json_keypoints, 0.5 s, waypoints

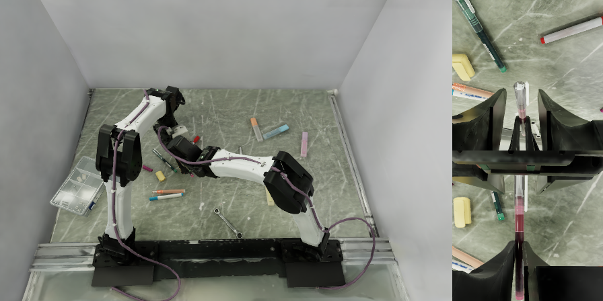R 304 126 90, 61 36 -71, 51 -86 0, 9. L 365 162 84, 0 0 -100, 51 -86 0, 35. Camera -179 18 968, 52 -4 -85, -3 -100 3
{"right": {"points": [230.7, 82.7, 174.7, 296.3, 138.8, 90.0, 311.1, 114.1, 90.0]}, "left": {"points": [364.8, 162.2, 203.7, 379.1, 138.1, 83.9, 351.4, 185.5, 83.6]}}

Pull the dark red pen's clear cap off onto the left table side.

{"right": {"points": [231.0, 82.4, 174.2, 298.6, 134.3, 89.1, 308.9, 117.1, 89.1]}, "left": {"points": [361.9, 161.9, 197.8, 366.2, 153.5, 77.7, 355.8, 170.6, 77.8]}}
